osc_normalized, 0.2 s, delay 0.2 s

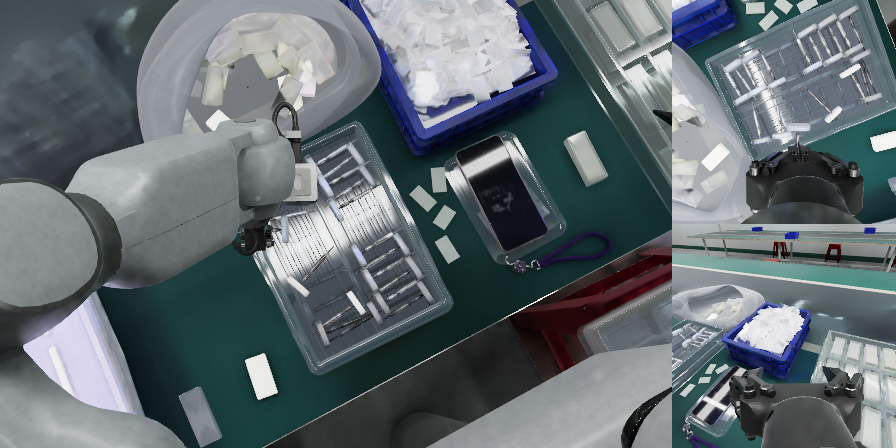R 300 -449 216, 75 34 -57, 41 -91 0, 89. L 401 93 109, 0 1 -100, -91 41 0, 4. Camera 170 102 1144, 18 -9 -98, -46 -89 0

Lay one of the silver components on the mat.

[0.000, 0.000, 0.000, 0.000, 0.000, 0.000, -1.00, 0.002, 0.070, 0.042, 0.008, 0.011, -0.134, 1.00]
